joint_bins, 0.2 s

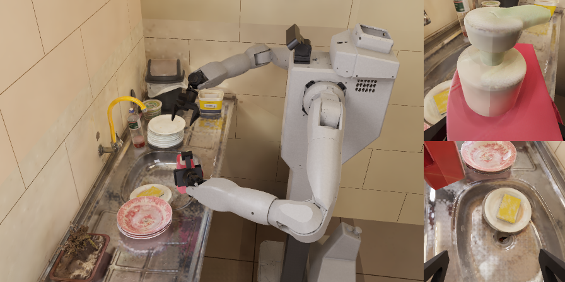R joints -69 -54 77 103 -51 -29 36, 603 -61 270, 20 75 -63, 98 -20 7, 88. L joints 9 68 -25 -108 51 9 41, 531 236 213, 37 -86 -35, -92 -40 1, 68. Torso joints -161. Base. Head 0 44. Camera 230 1597 1315, 11 -82 -56, -99 -14 0

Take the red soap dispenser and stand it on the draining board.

141 122 114 128 125 130 117 255 110 141 138 125 141 118 112 77 128 128 128 128 128 128
